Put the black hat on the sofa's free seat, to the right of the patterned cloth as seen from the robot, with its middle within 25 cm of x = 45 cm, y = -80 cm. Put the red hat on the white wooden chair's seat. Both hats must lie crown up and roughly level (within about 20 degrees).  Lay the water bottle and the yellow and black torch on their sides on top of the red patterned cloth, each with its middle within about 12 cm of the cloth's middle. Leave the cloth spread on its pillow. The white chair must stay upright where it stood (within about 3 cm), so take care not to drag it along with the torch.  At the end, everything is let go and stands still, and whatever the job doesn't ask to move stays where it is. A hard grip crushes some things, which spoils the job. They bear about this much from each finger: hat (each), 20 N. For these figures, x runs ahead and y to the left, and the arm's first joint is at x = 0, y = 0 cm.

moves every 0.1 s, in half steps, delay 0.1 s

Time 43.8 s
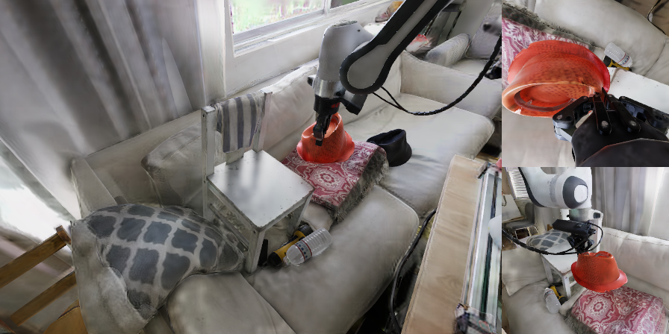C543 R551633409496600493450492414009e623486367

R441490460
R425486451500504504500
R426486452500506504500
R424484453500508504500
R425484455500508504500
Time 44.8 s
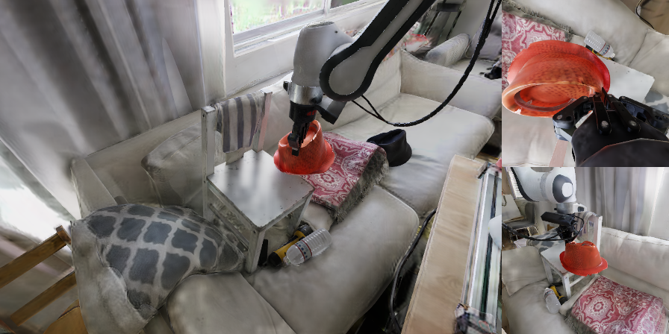C543 R526628391491599491451488413009e613486364

R424486456500508504500
R428488460500508504500
R426488457498508505500
R424488456498510505500
R430490460498510505500
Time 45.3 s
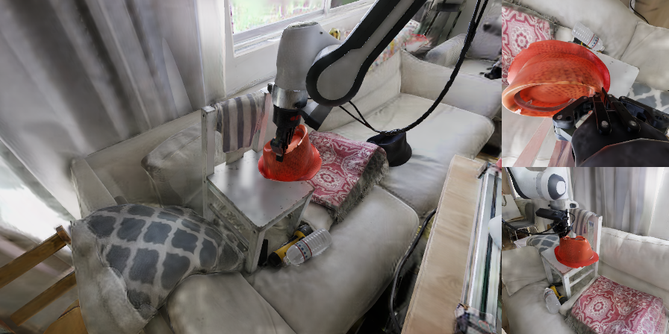C543 R513625382488599491451486414009e608487362

R424488458498508505500
R421488455498508505500
R427490459499508503500e460512487
R433506462499508503500e457520491
R444520470499508503500
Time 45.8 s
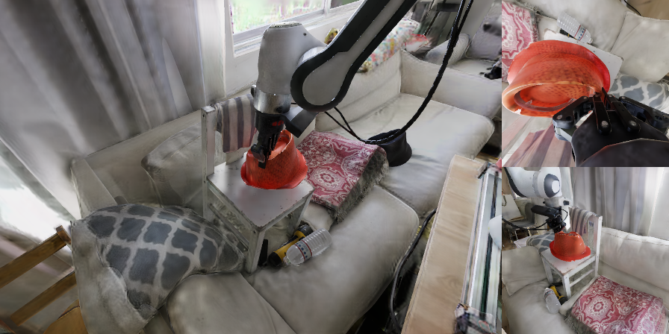C543 R500622373485598490451484415009e602489360

R453532479501508502500
R461534489501508502500
R467530497501508502500
R475528504502508504500
R482528509504508503500
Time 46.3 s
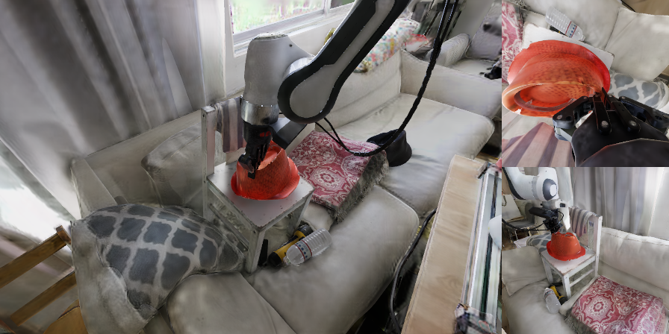C543 R494627368485598488450482415009e597492360

R488528513504506503500
R490528512504506503500
R489528510504506503500
R489528510505506502500
R489526510505504502500
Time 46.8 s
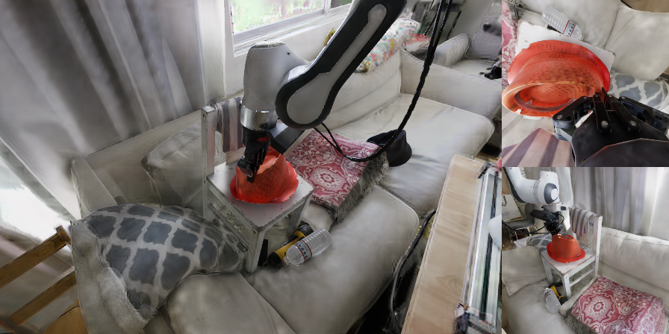C543 R494630368485598487449482416009e595494361

R489518510506504504500
R490512512506504504500
R493510513506504504500
R493508513507504501500
R493508513507504501500
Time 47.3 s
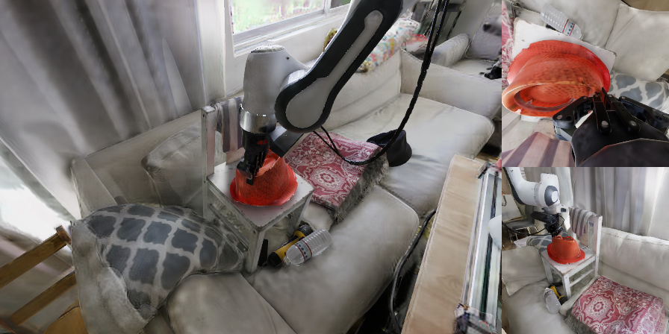C543 R493632368485598488449482416009e594496361

R493508508505504502500
R496506505
R498504501
hold
hold
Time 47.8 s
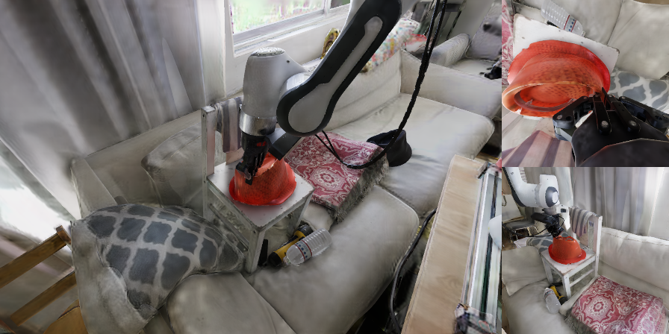C543 R492633369484598491448483416009e593496361

hold
R501498502500500500516
R501498502500500500516
R501498502500500500513
hold
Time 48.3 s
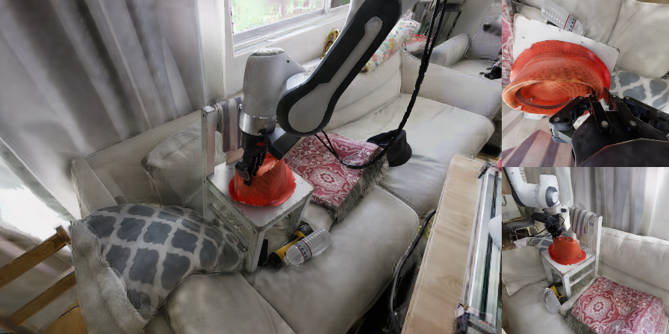C543 R492633369484598491447483417025e593496361

hold
hold
R506476504
R513456507
R522424511
R531398513
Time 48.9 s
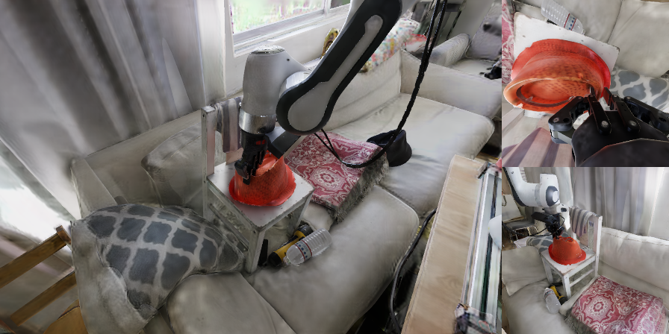C543 R491630371482598491447483417025e595494361

R555400501498506496500
R574414487497514495500
R595444467495526496500
R607468454495538496500
R612482447496546497500
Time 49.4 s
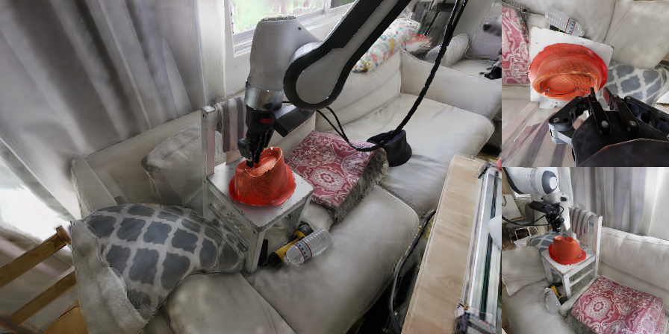C543 R497618372481598492440482422025e602486357

R616486445496550497500
R618486451496554497500
R619486457499556498500
R621484460499556498500
R621484460502556499500
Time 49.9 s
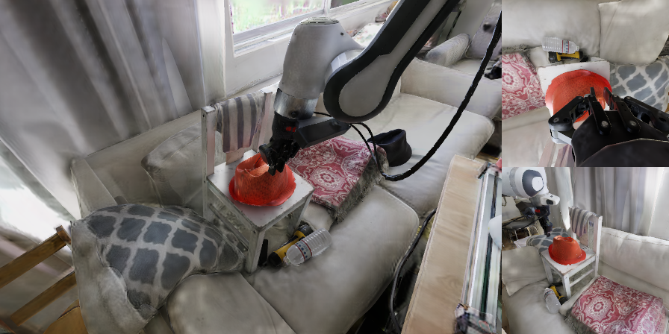C543 R512618363479598494419479446025e607477348

R616488463502556499500
R613490467504556498500
R605498469501556497500
R598504468502556499500
R588514470502556499500
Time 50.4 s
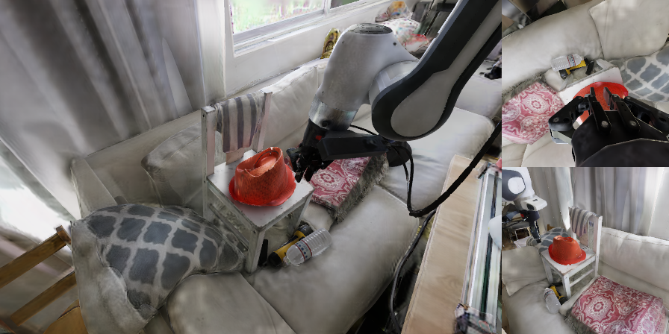C543 R530620356478598500404478480025e610470336

R579522471502554499500
R567534472500552500540
R558542473500552500540
R544560477498552501540
R536582479498552501540
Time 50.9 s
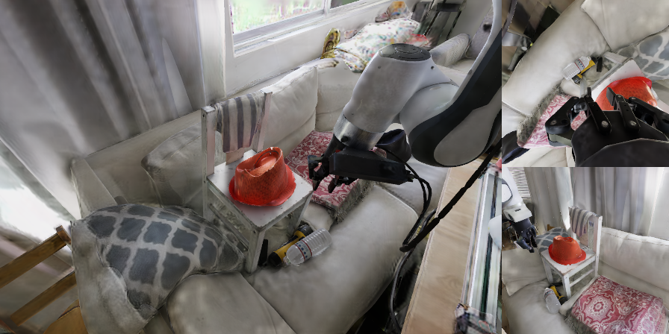C543 R540626352479597507403478510043e604470328

R526570489497538499540
R521582501498534496531
R512590510499536498521
R506588515499534498511
R499598512499536498500
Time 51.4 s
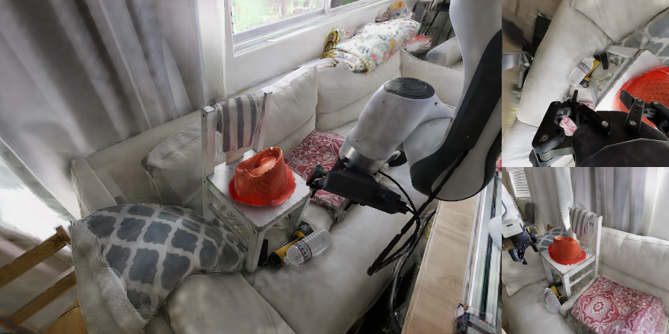C543 R544638350480597511409477534088e590478325

R496606509499536498500
R493606504497536499500
R492610502497536499500
R494614501497536499500
R494608501497536499500
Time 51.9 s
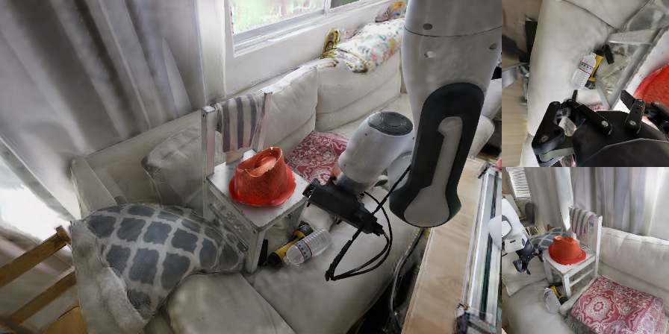C543 R543656352483597515420477555089e574494326

R494610501497536499500
R494612501497538499500
R494606501497536499500
R496606500497536499500
R497598499498534501500
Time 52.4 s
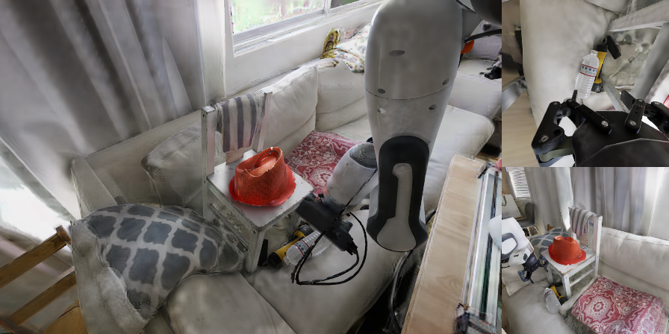C543 R541671353486598517432478570089e565509327

R499588498498530501500
R501576497498526501500
R503560496497520499500
R503550496497518499500
R504542494497516499500
